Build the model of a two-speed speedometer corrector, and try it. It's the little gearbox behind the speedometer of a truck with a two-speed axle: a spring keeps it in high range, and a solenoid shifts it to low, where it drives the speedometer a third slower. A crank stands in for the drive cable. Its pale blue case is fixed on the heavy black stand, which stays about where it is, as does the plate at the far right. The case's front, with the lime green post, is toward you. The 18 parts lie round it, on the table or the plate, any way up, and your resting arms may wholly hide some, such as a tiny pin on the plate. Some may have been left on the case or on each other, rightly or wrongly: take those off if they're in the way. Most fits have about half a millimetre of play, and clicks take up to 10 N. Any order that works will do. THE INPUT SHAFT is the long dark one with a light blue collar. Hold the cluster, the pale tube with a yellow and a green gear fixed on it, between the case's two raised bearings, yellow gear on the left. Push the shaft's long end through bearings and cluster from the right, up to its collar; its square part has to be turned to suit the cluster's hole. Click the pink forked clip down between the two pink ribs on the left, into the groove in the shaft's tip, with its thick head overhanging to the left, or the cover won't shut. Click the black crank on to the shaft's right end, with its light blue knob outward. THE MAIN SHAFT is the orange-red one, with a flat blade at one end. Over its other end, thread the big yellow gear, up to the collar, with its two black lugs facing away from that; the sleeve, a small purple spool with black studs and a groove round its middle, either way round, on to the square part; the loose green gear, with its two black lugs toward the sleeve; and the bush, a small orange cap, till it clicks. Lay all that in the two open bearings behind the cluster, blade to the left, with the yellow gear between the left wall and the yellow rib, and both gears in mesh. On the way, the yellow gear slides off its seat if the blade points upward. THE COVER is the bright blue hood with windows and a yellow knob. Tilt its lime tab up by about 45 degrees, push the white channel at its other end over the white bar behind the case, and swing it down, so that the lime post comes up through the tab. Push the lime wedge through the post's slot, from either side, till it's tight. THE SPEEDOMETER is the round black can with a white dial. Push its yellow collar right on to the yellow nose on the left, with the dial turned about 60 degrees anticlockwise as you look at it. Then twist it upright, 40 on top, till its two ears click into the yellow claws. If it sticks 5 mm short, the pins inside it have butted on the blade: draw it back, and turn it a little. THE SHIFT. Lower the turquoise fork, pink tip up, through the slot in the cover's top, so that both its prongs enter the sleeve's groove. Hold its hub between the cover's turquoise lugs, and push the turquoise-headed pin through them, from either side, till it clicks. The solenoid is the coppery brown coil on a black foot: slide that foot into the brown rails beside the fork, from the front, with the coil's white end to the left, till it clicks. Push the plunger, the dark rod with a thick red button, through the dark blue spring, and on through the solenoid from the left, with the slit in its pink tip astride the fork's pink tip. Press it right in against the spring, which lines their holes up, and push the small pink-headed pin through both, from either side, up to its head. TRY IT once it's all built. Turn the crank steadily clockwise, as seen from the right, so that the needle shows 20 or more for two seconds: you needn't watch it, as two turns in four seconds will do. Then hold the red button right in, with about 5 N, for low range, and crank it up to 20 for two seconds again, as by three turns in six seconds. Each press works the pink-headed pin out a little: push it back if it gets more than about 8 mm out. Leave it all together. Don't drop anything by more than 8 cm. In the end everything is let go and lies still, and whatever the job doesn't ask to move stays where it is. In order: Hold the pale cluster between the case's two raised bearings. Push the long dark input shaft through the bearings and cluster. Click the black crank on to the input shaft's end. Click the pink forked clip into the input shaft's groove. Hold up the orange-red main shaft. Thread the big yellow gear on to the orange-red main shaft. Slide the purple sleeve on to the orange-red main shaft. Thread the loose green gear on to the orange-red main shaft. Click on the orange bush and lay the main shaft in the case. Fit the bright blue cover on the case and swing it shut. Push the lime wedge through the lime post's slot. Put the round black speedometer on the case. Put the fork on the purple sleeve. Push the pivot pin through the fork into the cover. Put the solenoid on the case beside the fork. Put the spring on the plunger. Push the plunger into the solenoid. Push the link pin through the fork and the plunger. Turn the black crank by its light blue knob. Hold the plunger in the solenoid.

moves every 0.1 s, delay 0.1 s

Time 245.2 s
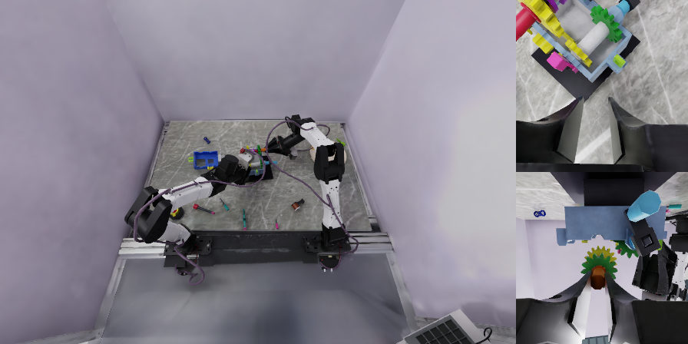C557 R510698415422561484519498402018 L488704382550558564579500438033

R500498501
R500498501
R500500500
R501502501502500500490
R501505501
R501507500501501501490
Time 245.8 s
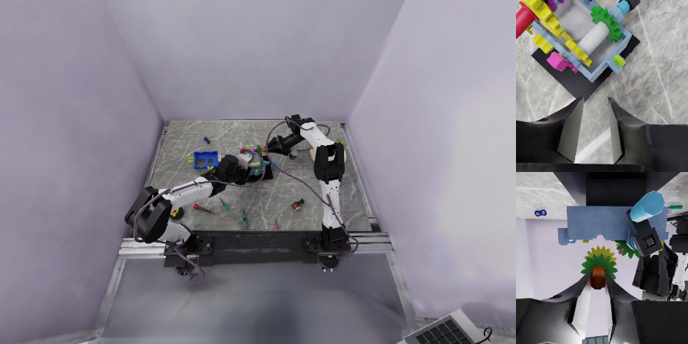C557 R510699416422561485519500402018 L488704382550558564579500438033

R501509499
R501509499
R501508501
R501507501501501501490
